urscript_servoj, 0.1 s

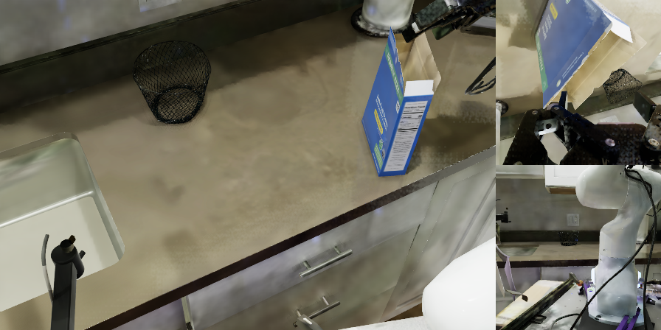R joints 20 -22 -40 -138 28 128 -56, 491 -79 286, 34 47 -81, -42 85 32, 88. Camera -243 352 824, 66 -11 -74, -16 -99 0
servoj([0.3506, -0.3765, -0.7046, -2.4010, 0.4823, 2.2427, -0.9748])
rq_move(0)

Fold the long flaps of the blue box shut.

servoj([0.2505, -0.3915, -0.5366, -2.4233, 0.3193, 2.3101, -0.6240])
rq_move(1)
